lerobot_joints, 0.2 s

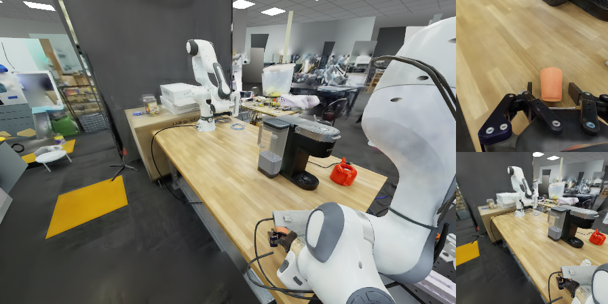R joints 27 43 34 -128 -94 112 -21, 361 342 24, 67 -33 -67, -44 -90 0, 66. Camera 158 660 545, 78 -38 -50, -44 -90 0
{"j1.pos": 26.8, "j2.pos": 43.0, "j3.pos": 33.6, "j4.pos": -127.8, "j5.pos": -93.7, "j6.pos": 111.7, "j7.pos": -21.3, "grip.pos": 76}

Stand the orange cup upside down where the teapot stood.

{"j1.pos": 26.4, "j2.pos": 42.7, "j3.pos": 33.8, "j4.pos": -128.6, "j5.pos": -94.1, "j6.pos": 112.3, "j7.pos": -20.7, "grip.pos": 75}
